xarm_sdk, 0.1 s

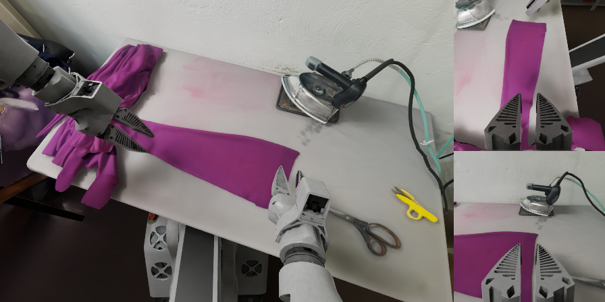R 216 -250 66, 75 -23 -62, -28 -96 2, 39. L 313 144 66, -10 -43 -90, -97 24 -1, 41. Base. Camera 75 -72 552, 39 -2 -92, -2 -100 2
right.set_servo_cartesian([215.6, -250.5, 66.2, 178.6, -51.8, -15.1])
right.set_gripper_position(278)
left.set_servo_cartesian([313.5, 144.2, 66.2, -179.3, -26.3, -104.1])
left.set_gripper_position(291)
base.move(0.0, 0.0, 0.0)

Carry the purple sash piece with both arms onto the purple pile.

right.set_servo_cartesian([213.8, -251.4, 66.1, 178.3, -52.1, -15.3])
right.set_gripper_position(246)
left.set_servo_cartesian([316.0, 143.3, 65.0, -179.6, -25.9, -105.0])
left.set_gripper_position(244)
base.move(0.0, -0.1, 0.0)
